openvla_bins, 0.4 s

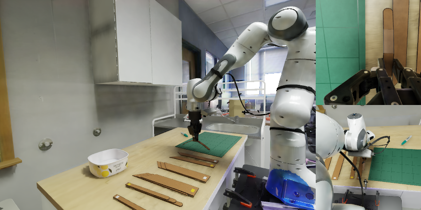R 220 199 896, 4 100 4, -66 5 -75, 16. Camera 362, -4 -100 -7

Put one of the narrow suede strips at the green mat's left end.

150 139 161 127 127 128 0
